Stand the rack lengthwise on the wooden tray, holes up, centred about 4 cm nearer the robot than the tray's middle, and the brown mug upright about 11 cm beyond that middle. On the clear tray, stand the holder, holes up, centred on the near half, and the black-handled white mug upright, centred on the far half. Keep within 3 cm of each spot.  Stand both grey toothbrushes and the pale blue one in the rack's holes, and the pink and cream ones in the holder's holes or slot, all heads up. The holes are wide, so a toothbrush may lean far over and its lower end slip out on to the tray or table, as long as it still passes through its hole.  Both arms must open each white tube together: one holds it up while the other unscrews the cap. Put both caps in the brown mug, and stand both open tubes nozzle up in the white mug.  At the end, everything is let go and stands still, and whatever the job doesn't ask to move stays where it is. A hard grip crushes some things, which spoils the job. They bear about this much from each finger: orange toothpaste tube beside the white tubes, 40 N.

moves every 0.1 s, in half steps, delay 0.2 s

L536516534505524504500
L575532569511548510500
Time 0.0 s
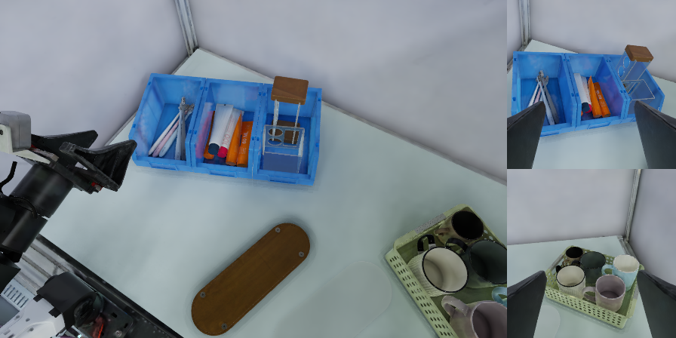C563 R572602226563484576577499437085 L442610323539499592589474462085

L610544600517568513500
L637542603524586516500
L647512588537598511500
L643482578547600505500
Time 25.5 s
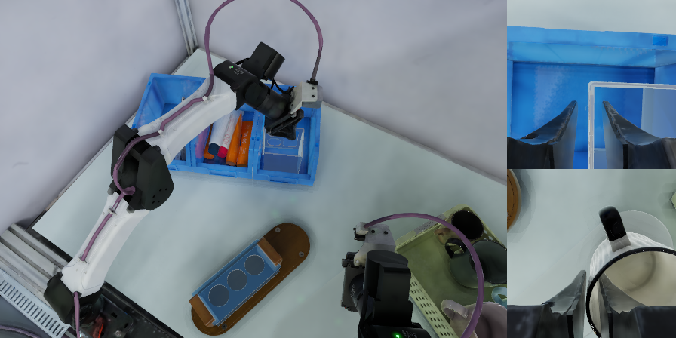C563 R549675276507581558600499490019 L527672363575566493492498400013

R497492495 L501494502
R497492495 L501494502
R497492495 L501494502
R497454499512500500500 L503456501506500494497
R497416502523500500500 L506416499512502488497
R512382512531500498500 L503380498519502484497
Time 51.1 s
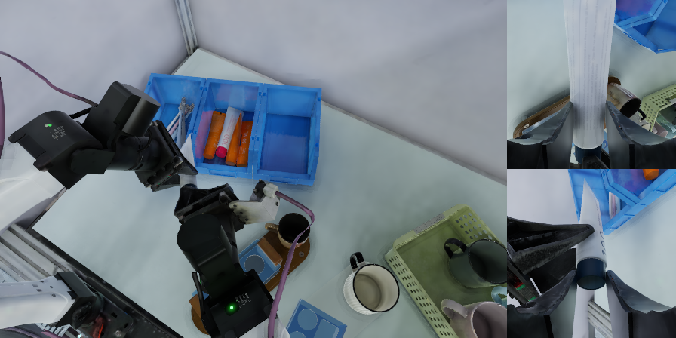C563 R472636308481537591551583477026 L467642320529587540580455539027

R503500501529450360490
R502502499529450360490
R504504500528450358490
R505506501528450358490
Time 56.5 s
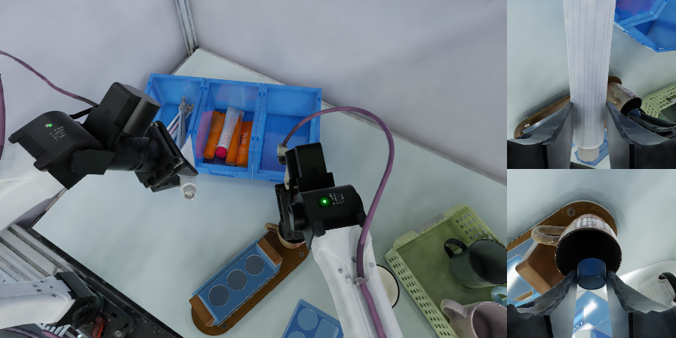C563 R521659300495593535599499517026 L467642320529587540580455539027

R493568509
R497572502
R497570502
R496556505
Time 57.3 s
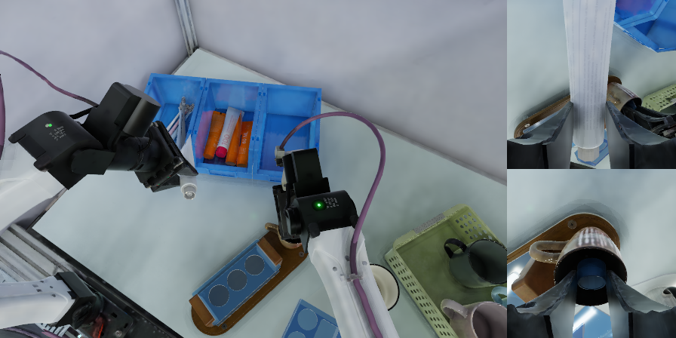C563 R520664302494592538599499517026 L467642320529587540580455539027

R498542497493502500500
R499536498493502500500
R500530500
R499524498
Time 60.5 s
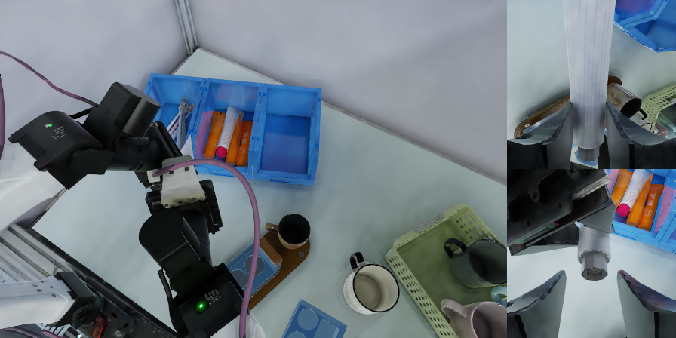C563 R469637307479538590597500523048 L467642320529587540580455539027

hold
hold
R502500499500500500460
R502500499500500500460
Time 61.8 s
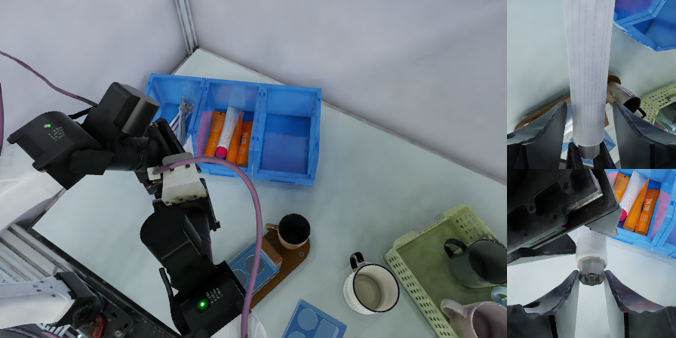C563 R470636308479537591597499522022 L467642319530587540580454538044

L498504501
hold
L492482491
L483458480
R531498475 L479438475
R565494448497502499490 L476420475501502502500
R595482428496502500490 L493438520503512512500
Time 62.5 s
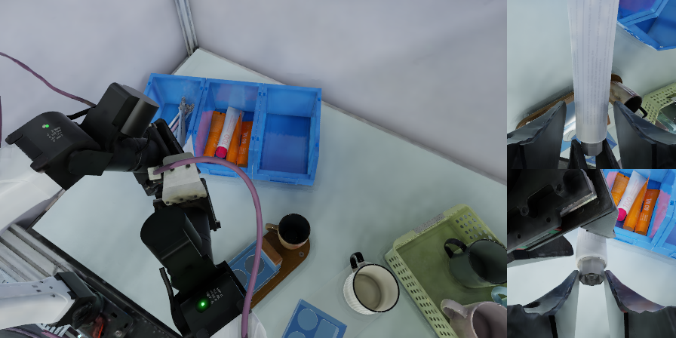C563 R470637308480537590597499522022 L467641318530587539580455539045

R601444427501502506490 L508470560500524528500
R602420429501500509490 L529506604498536540500
R600430425492500507490 L536530632497544550500
R608444423476500503490 L532550634500548551486
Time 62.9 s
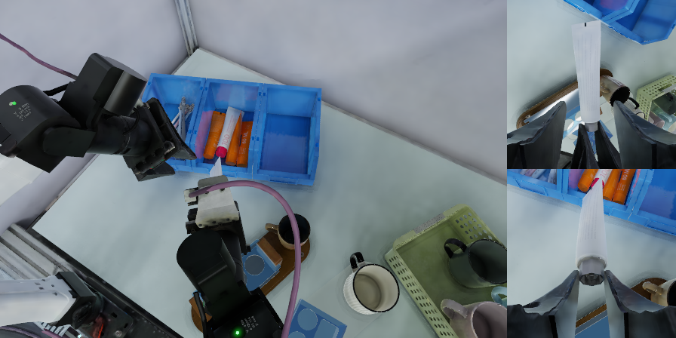C563 R486639298484543589598497518022 L468630323530586541584456532045

R616460420462502499490 L528544630504552551486
R622468415452504498490 L517562615509550551490
R622458412451504499490 L514580610512550551500
R621450406451502499490 L504602586508544549500
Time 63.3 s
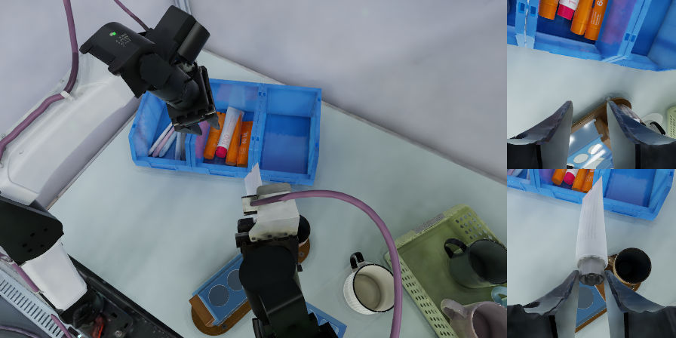C563 R506628289489548587599500513022 L478638347518591537596476512032

R620448400449502500490 L501608573505540544500
R616460397446500499490 L497606550500532532500
R609476394444500500490 L498598540500524523500
R598506398440498500490 L498588529499516514500
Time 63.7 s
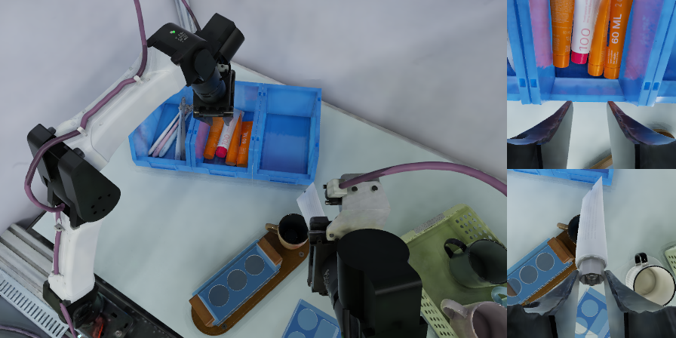C563 R529617280498564577600500503022 L480655360505594535600498491032

R587532403437498502490 L497588523497512511500
R575548407438496504490 L498586520498506508500
R570550410441498507490 L496580521499504505500
R544552428453496507490 L497554518
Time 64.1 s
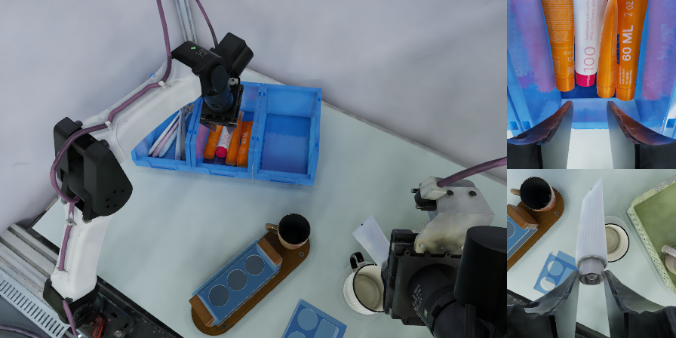C563 R549613269505578562600497495022 L480668363502594534598505482032

R522554447463496508490 L496532516
R495540468475492508490 L495516512
R485530479482492508490 L493514509
R480518486487492510490 L490514503
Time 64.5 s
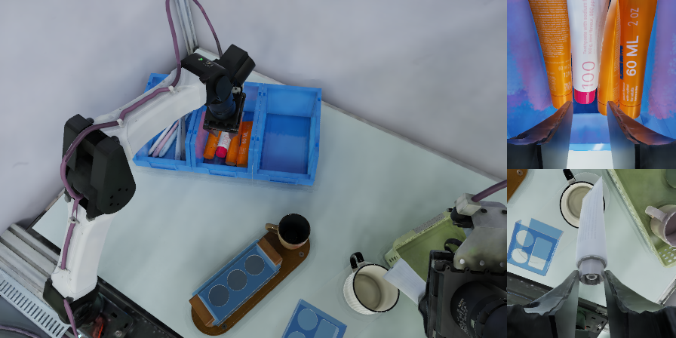C563 R560620261508589545600495492022 L481674365502594534598505481032

R482516490489494509490 L489514502
R482516490490494511490 L491516501
R480516489490496511490 L493514500
R482514490490496511490 L495510499
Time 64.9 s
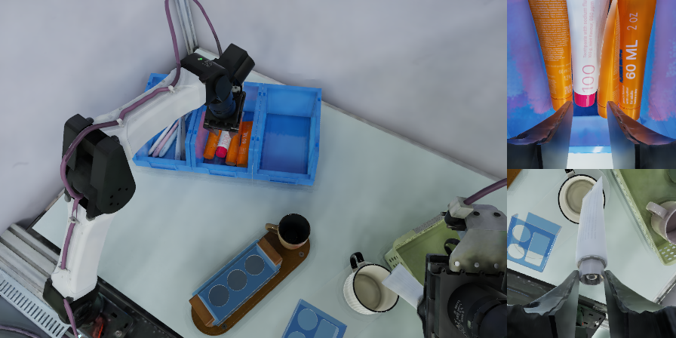C563 R560621260507590543600495494022 L480675365502594534598505481032

R486512492492498507490 L498502497
R492506495496500505490 L499498498
hold
hold
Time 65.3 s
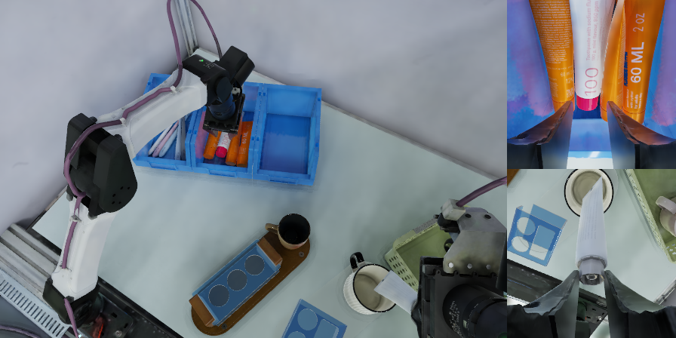C563 R559623259503592540600499495022 L480676366500594533598506481032

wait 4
R499514503493500500490 L499510505502502499500
R499532505488500500490 L501520513505506497500
R498550508484500500490 L502530520509510495500
R499562510481500499490 L505532527511512491500
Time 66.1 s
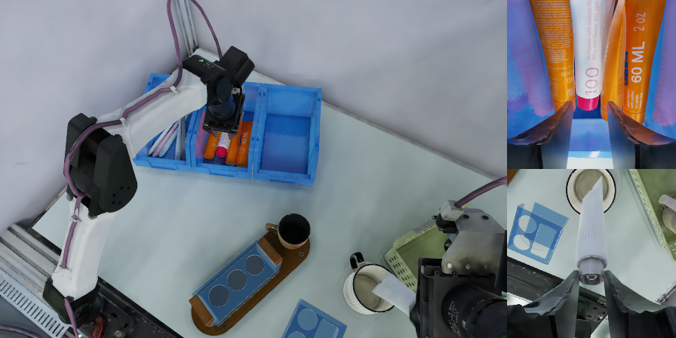C563 R558623258502592539600499495022 L479677365500594533598507481032

R501564518485502497490 L509526527511510491500
R505562525489502497490 L514520524508508490500
R507562528492502495490 L514516520505504492500
R508564525492502495490 L510522513501502495500
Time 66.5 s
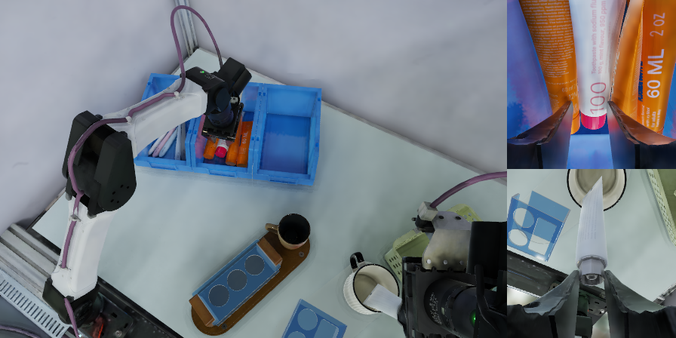C563 R557632258499596529600502497022 L478685366500594533597508477032

R507562524492504495490 L507528508498502497500
R506558522494504494490 L505532504
R506550518497504495490 L505530504
R507546512500502496490 L504528502
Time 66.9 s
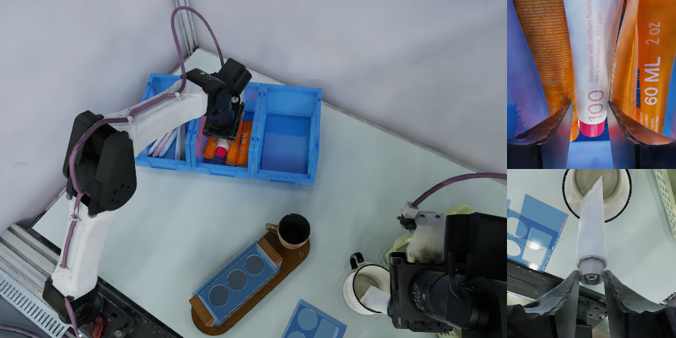C563 R557642261499597523600502497022 L479685367502594534597507476032

R508528509501502495490 L504526502
R508516509501502495490 L504524502
R507504508501502495490 L503524501
R506502506501502495490 L503524501
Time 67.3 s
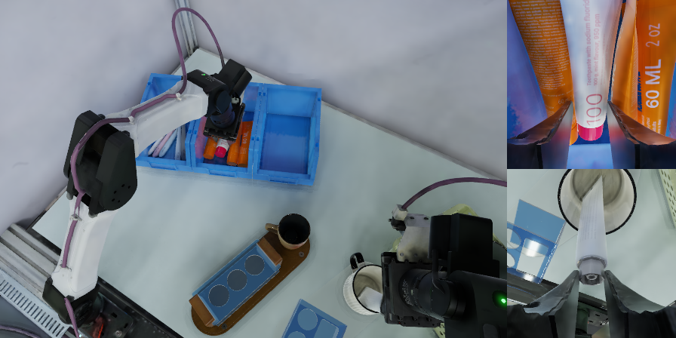C563 R557648262499598522600502497022 L479686367502594535597507475032

R506502506 L503522501
R506502503 L500518500
R505502504 L500514500
R504502502 L500512500
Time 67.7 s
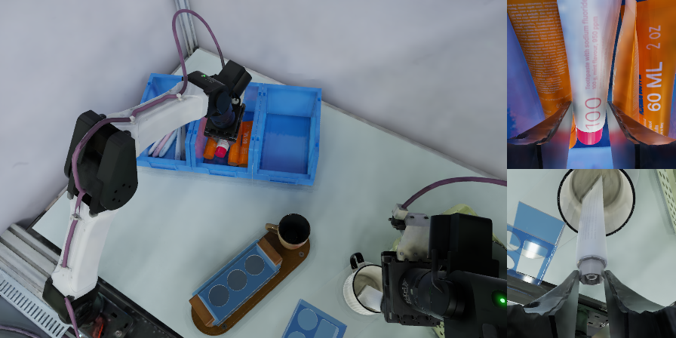C563 R557648262500597523600501496022 L479687368503594534597506475032

L501510497
L501508497
L501508497
L501506497
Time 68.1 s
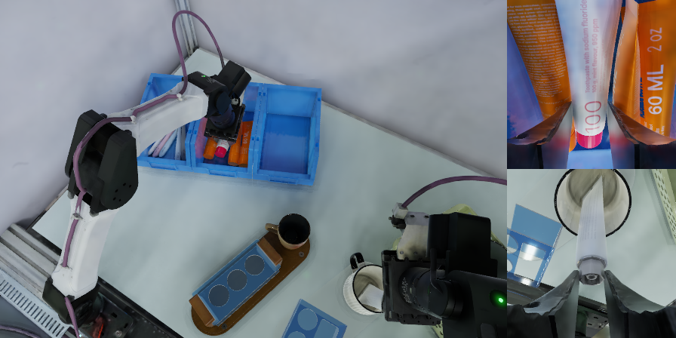C563 R558648263502597523600499496022 L479688368503594534597505475031

L501506497
L501506497
L501506497
R499502498500500500518 L501506497498500501469
R500500500500500500518 L501504497498500501469
R500500500500500500517 L498504497499500503475
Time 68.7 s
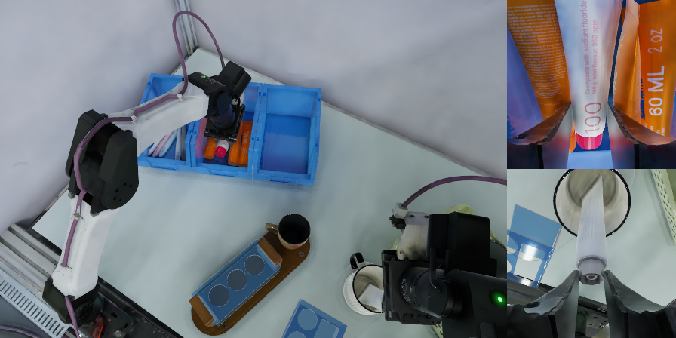C563 R558649263502597523600499496022 L479689368504594534597505475029

L498504497499500503476
L498504497499500503476
L498504497
L498504497
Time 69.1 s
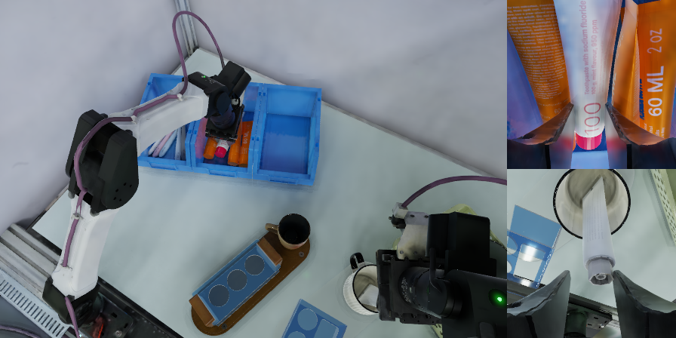C563 R558649263502597523600499496039 L479689368504594534597505475025

R499466494512500500500 L499494498501500502490
R498434489523500500500 L499484498503500498490
R480412493535506508500 L499460494507500496490
R463396496540512513500 L497438488512500493490
R413414518539528535500 L500400488519500489490
R378440541533540552500 L501362490523498484490
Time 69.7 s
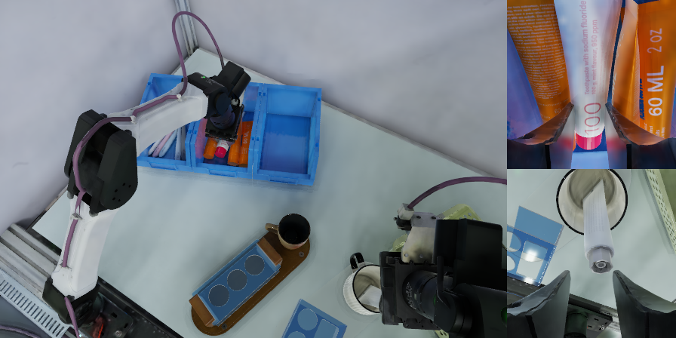C563 R557643262503595530600499494039 L479689368504594535597505475025

R343460560531548568507 L504326486519494484490
R332468569529554578507 L504296484513490483490
R332468569530560582506 L501284467499484482490
R335458574532564583500 L500284453486476480490
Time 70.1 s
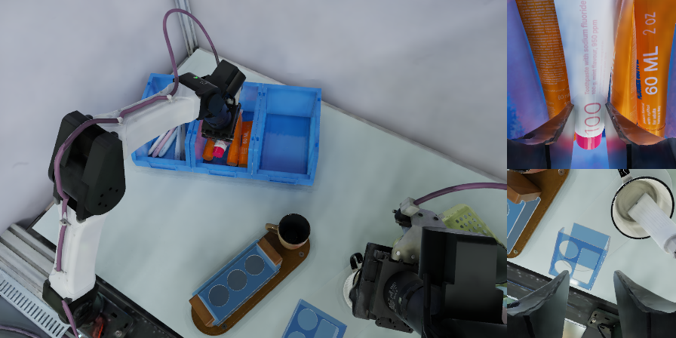C563 R541636266491590543596520479043 L478682365507593536597502475025

R334448581535564584500 L489310409475468473477
R336440587536566585500 L472350373466460469478
R340438591539566586500 L453408328456450461478
R347434595539570586500 L450412309459444450490
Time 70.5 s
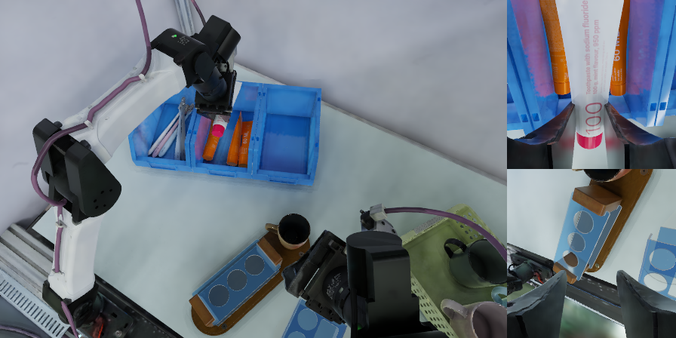C563 R515638273475580555575552459047 L480657363512593535599493484023

R360430598540570583500 L460400313471438438490
R370426602539570582500 L480386336484434428490
R401444604535564572500 L498396374493440432490
R430468602530558563500 L507416398493450441490
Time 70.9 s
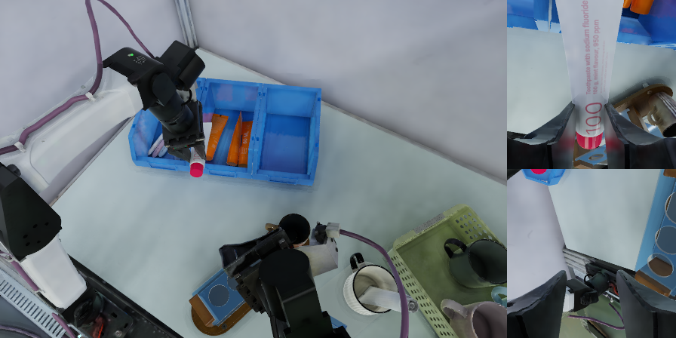C563 R489636281467562571540577451047 L468654333518597513597480514023

R468482595528550551500 L519434445496468458490
R488486590527542542500 L521448476499480470490
R502476566524530530500 L521454497504488479490
R506468543519520521500 L518460499506494483490
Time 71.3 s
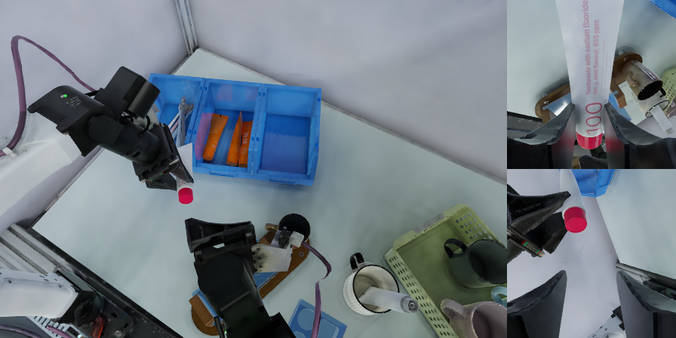C563 R475639292471548583507587452047 L465647318535593515585462536023

R510462524517512513500 L514462496506496487490
R510464517514508508500 L510462494506496487490
R510472513510506506500 L509462495507498489490
R509478511509504504500 L507466496507500491490
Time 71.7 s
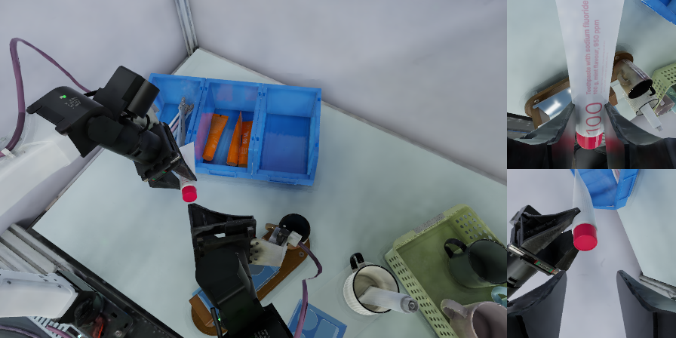C563 R475638297475541587496590456047 L467646318537592515583460539023

R507482508506504503500 L505476497506500494490
R505486504505502501500 L505488501
R504492502 L502494503
R503496501 L502494503
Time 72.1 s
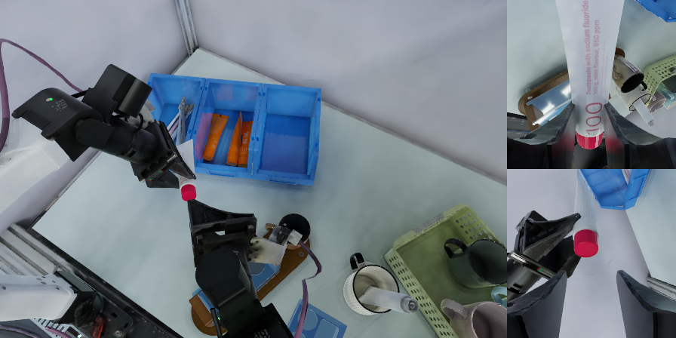C563 R475636298475538589493591459047 L467643317541590518580456540023

R503498501 L502494503
R502498499 L502496503
hold
hold
